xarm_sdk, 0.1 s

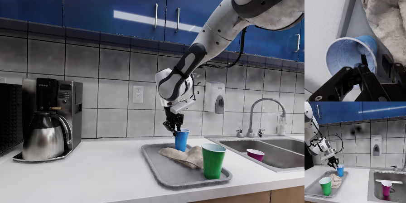R 672 79 113, 10 -35 -93, -31 88 -36, 31. Camera -61 439 311, 96 -28 -4, -27 -96 5
arm.set_servo_cartesian([671.5, 79.1, 113.3, -158.8, -1.0, -160.7])
arm.set_gripper_position(301)

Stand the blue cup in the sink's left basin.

arm.set_servo_cartesian([684.5, 78.6, 104.2, -158.8, -0.1, -161.2])
arm.set_gripper_position(87)
